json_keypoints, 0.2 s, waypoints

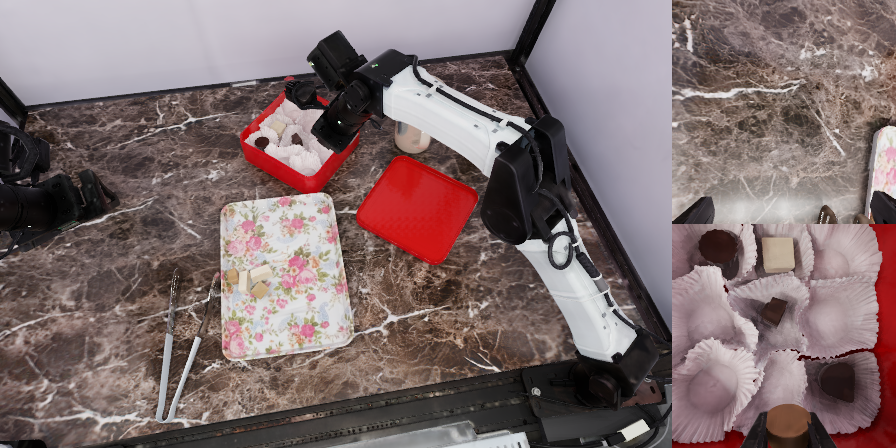R 504 -70 75, 39 25 -89, 72 -68 12, 23. L 359 331 141, 44 -21 -88, 14 -95 29, 95. Camera -35 4 716, 48 -8 -88, -16 -99 0
{"right": {"points": [457.4, -99.4, 181.9, 487.9, -54.8, 72.6, 519.3, -84.2, 77.9]}, "left": {"points": [306.8, 355.5, 246.0, 367.3, 276.3, 157.8, 350.9, 385.4, 123.9]}}

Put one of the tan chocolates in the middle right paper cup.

{"right": {"points": [459.0, -98.6, 173.9, 497.1, -62.5, 65.6, 511.6, -76.0, 68.0]}, "left": {"points": [306.9, 355.5, 246.2, 367.4, 276.1, 158.0, 351.2, 385.2, 124.2]}}
